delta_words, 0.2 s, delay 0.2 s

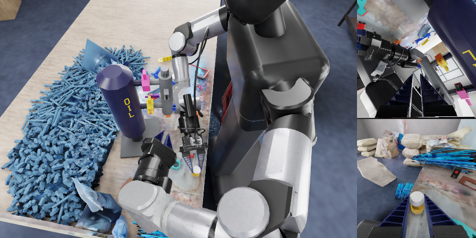R 80 832 269, 18 34 -92, -98 0 -19, 34. L -46 630 331, 12 44 89, -78 -51 36, 19. Camera 887, 0 85 53, 100 0 0

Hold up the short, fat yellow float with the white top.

R right 6 up 48 away 21 tipnear 3 cw 4 tipleft 6 close 34 L right 0 close 1
